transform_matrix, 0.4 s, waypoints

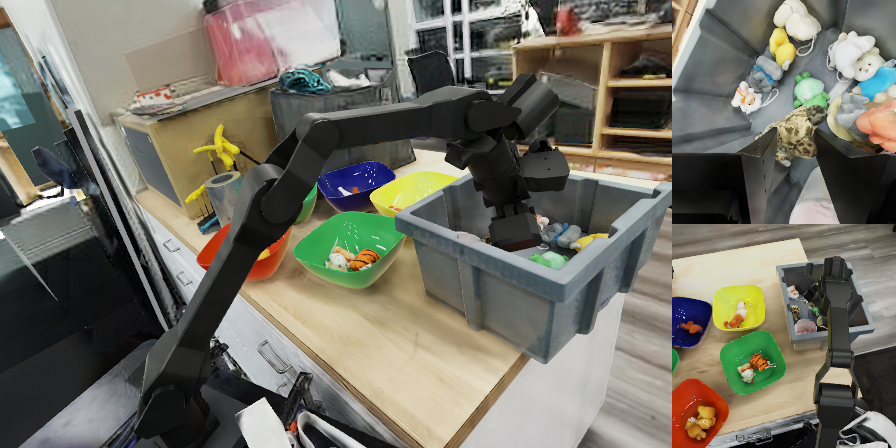R 458 -349 123, 45 -20 -87, -87 -29 -39, 29. Camera -116 -421 465, 71 53 -47, 49 -84 -21
matrix: 0.177 -0.873 0.454 0.458 -0.936 -0.292 -0.196 -0.349 0.303 -0.391 -0.869 0.123; gripper: 0.029

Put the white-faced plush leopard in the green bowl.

matrix: 0.437 -0.735 0.519 0.463 -0.655 -0.655 -0.376 -0.321 0.616 -0.176 -0.768 0.238; gripper: 0.024
